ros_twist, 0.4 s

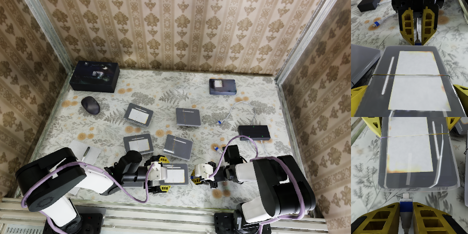R 170 -137 21, 4 86 -51, 99 3 12, 12. L 173 -29 48, 13 -88 -46, -99 -6 -16, 83. Camera -83 -50 884, 53 -1 -85, 0 -100 1

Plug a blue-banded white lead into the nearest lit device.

right_twist: {linear: {x: 0.000, y: 0.000, z: 0.000}, angular: {x: -0.01, y: 0.00, z: 0.00}}
right_gripper: {position: 0.000}
left_twist: {linear: {x: 0.003, y: 0.001, z: 0.001}, angular: {x: 0.00, y: 0.00, z: 0.00}}
left_gripper: {position: 0.043}
